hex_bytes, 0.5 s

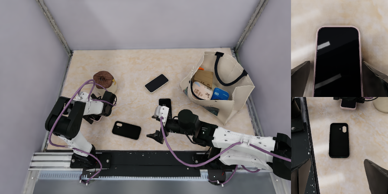R -2 776 287, -93 26 25, 26 1 96, 86. L -358 935 440, -81 47 34, 40 2 92, 86. Camera 955, -3 87 49, 100 4 0

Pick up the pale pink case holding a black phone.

8008008008008008000028048007FF8157F87FE4EF
